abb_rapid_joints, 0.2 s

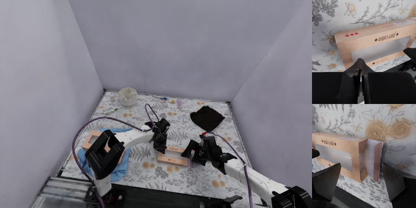R joints 23 77 32 -10 -15 40, 237 -129 38, 41 46 -79, -8 -84 -53, 84. L joints -40 106 71 -38 14 -37, 248 21 48, 8 -37 -92, -9 -93 37, 0. Camera -42 64 805, 66 4 -75, 10 -99 3
T_ROB_R: MoveAbsJ [23.4,76.5,31.7,-9.8,-15.4,40.1], vmax, fine, tool0;
T_ROB_R: g_MoveTo 84.1;
T_ROB_L: MoveAbsJ [-39.6,105.9,71.2,-38.0,14.1,-37.0], vmax, fine, tool0;
T_ROB_L: g_MoveTo 0.0;

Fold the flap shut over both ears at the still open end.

T_ROB_R: MoveAbsJ [25.6,77.2,35.0,-11.6,-12.3,41.8], vmax, fine, tool0;
T_ROB_R: g_MoveTo 84.4;
T_ROB_L: MoveAbsJ [-39.5,107.4,71.3,-39.8,12.4,-36.4], vmax, fine, tool0;
